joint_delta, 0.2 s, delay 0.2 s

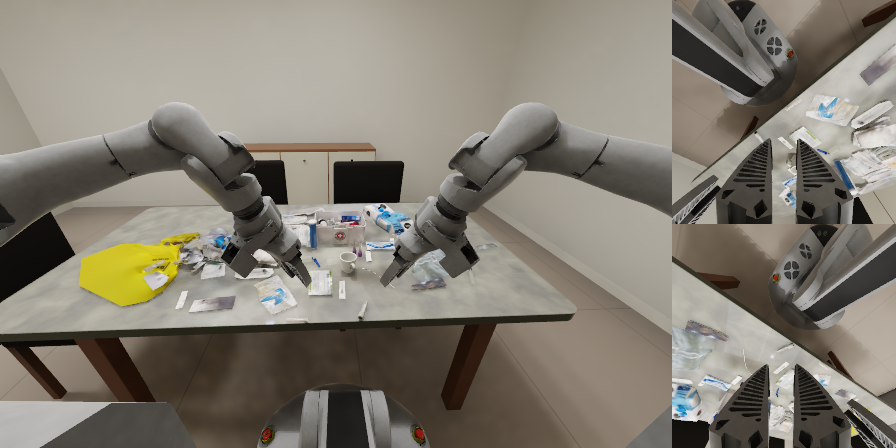R joints -8 -62 -67 -118 -45 71 50, 241 -115 177, 33 27 -90, -64 77 0, 44. L joints 8 61 67 -117 44 -71 -51, 241 115 177, 32 -27 -91, 64 77 0, 44. Base. Camera -242 25 574, 89 0 -46, 0 -100 0

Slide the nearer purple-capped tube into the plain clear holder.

R500500500500500500500501 L500500500500500500500501 B519499500
